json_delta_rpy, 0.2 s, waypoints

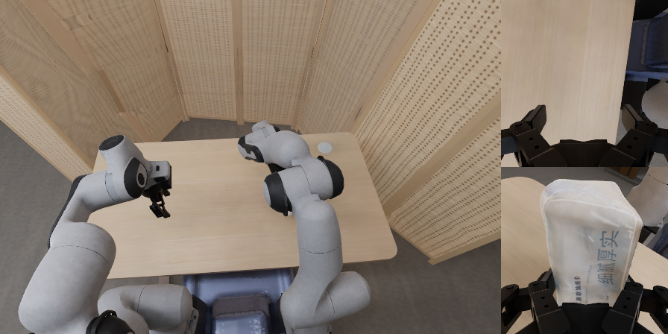R 448 -228 105, -76 -38 -54, -57 79 25, 64. L 326 243 288, -12 -21 -97, -98 -16 16, 85. Camera -83 -39 1175, 53 -2 -85, -4 -100 0

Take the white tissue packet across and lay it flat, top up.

{"right": {"position": {"x": -12.4, "y": 37.4, "z": 8.6}, "rotation": {"roll": 12.7, "pitch": 4.0, "yaw": -7.6}, "grip": 0.26}, "left": {"position": {"x": 8.4, "y": -5.7, "z": -12.6}, "rotation": {"roll": -8.3, "pitch": 8.7, "yaw": 8.8}}}
